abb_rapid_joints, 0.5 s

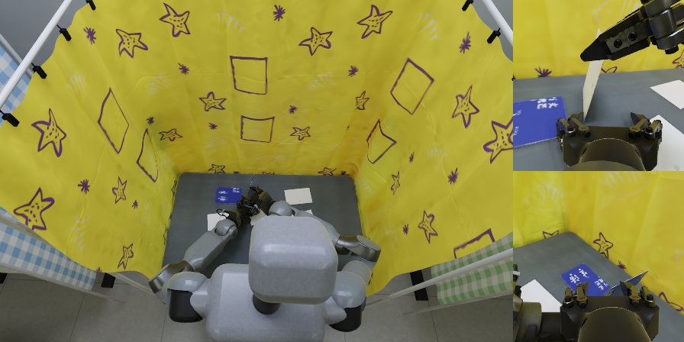R joints -23 60 -37 97 49 -36 17, 552 100 144, 60 54 -60, 73 -67 13, 61. L joints 47 -61 16 -78 -42 8 -9, 566 66 12, 79 -40 -47, -37 -92 15, 89. Camera -106 15 1444, 52 2 -86, 4 -100 -1
T_ROB_R: MoveAbsJ [-23.3,60.4,-37.3,97.2,49.1,-35.7,16.9], vmax, fine, tool0;
T_ROB_R: g_MoveTo 60.5;
T_ROB_L: MoveAbsJ [47.1,-61.3,15.7,-78.4,-41.8,8.1,-8.8], vmax, fine, tool0;
T_ROB_L: g_MoveTo 89.4;

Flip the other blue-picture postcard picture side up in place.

T_ROB_R: MoveAbsJ [-18.5,59.3,-43.7,96.7,54.3,-33.1,20.7], vmax, fine, tool0;
T_ROB_R: g_MoveTo 59.9;
T_ROB_L: MoveAbsJ [50.4,-64.1,16.5,-82.5,-34.6,7.2,-25.1], vmax, fine, tool0;
T_ROB_L: g_MoveTo 89.1;
